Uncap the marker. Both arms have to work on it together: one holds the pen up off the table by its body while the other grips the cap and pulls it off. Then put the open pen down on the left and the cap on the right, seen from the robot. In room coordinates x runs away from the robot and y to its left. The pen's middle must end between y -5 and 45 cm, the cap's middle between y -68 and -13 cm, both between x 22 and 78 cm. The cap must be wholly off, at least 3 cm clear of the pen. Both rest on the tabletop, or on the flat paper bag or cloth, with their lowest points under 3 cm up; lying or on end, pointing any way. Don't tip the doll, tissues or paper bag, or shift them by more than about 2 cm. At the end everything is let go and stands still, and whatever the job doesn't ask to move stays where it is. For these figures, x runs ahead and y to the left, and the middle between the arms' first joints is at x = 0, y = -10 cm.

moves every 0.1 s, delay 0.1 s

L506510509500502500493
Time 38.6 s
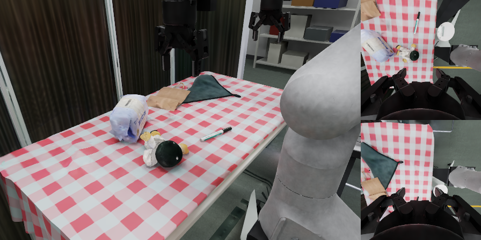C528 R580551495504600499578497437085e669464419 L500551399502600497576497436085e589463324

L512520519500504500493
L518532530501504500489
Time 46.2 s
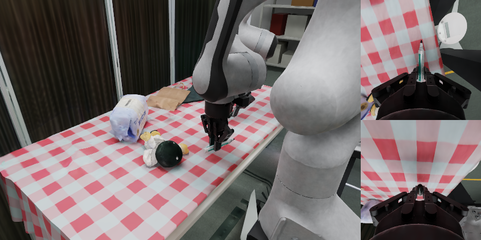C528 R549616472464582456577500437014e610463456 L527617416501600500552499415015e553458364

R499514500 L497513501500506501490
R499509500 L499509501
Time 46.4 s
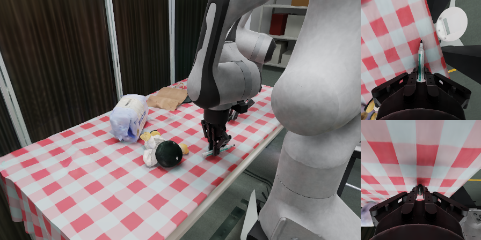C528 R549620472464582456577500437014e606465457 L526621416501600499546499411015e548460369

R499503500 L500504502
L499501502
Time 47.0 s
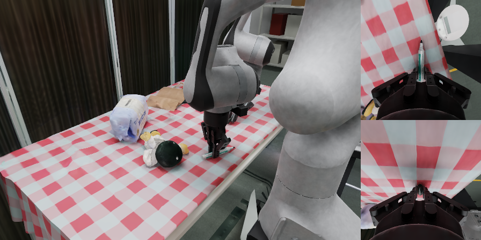C528 R549621472464582456577500437014e604466458 L526622416500600499546499411015e546461371

R500500500500500500527 L500501500500500500526
R501500500500500500527 L500501500500500500525
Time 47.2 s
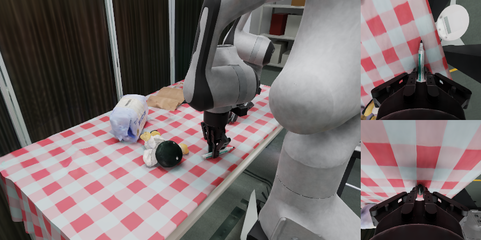C528 R549621472464582456577500437019e604466458 L526622416500600499546499411021e546461371

R501500500500500500517 L500500500501500500516
R502490501500500500508 L500489500500500500507
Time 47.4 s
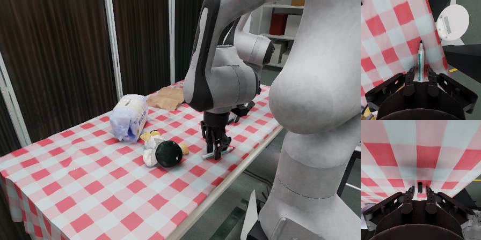C528 R549621472463582456577500436037e604466458 L526622416500600500546499411038e545461371

R503480502 L500479499
R505462506 L500462499
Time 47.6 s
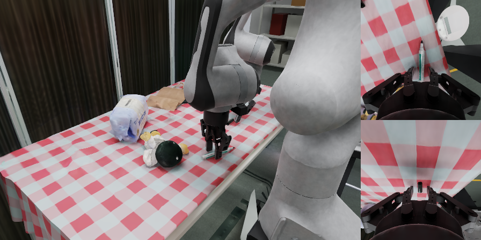C528 R549619472463582456577500437041e606465457 L526620416500600500546500411041e548460368

R508453508 L502454499
R508455507 L503455498
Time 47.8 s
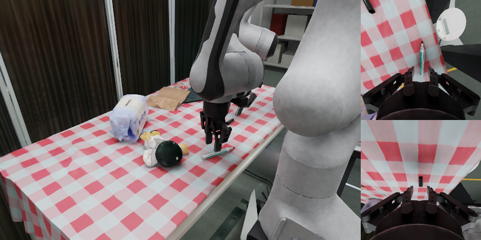C528 R550611473463582456577501436041e615462456 L525612417500600500546500411041e557457360

R508462504 L501461498
R505481502 L500481498
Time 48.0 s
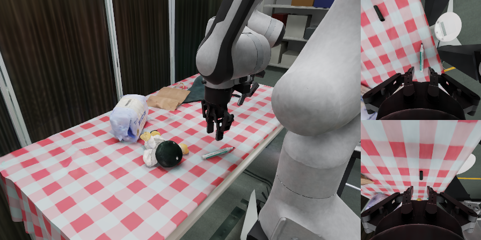C528 R551602475463582456577501436041e625458453 L526603417500600500546500411041e566456350

R503494500 L501495499
R502503499 L502503500
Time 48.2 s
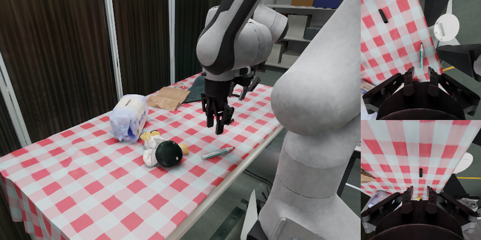C528 R551599475463582456577501436041e630457452 L525599416500600499546499411041e570456345

R501502499
hold
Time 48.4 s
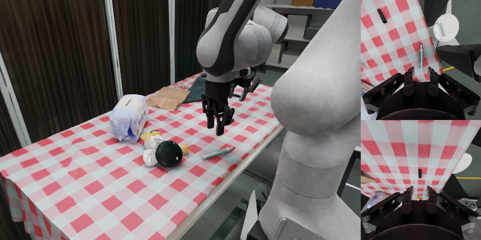C528 R552599475464582456577500437041e629457452 L526600416500600499546499411041e569456346

hold
hold
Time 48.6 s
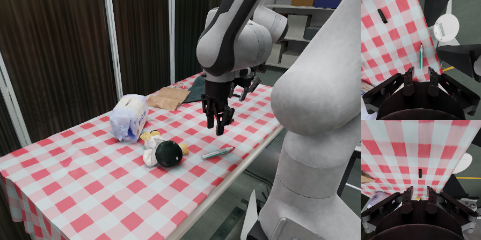C528 R552599475464582456577500437041e629457452 L526600416500600499546499411041e569456346

hold
hold
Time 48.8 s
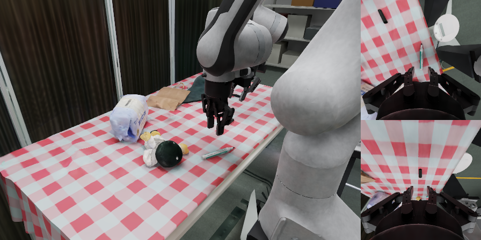C528 R552599475463582456577500437041e629457452 L526600416500600499546499411041e569456346

hold
hold
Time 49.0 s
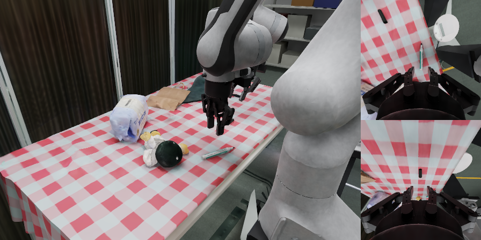C528 R552599475463582456577500437041e629457452 L526600416500600499546499411041e569456346

hold
hold
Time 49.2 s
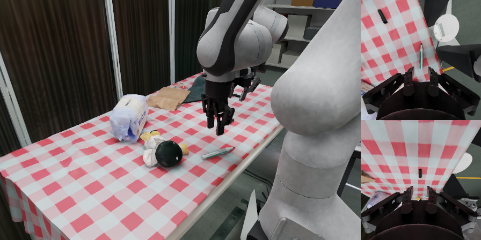C528 R552599475463582456577500436041e629457452 L526600416500600499546499411041e569456346

hold
hold
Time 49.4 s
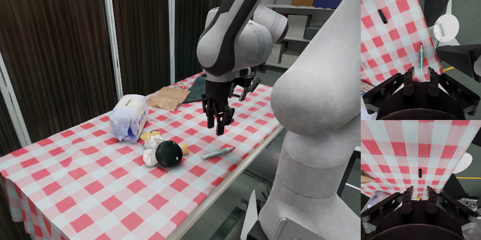C528 R552599475463582456577500436041e629457452 L526600416500600499546499411041e569456346

hold
hold
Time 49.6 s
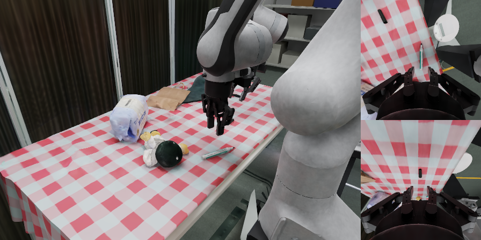C528 R552599475463582456577500436041e629457452 L526600416500600499546499411041e569456346

done
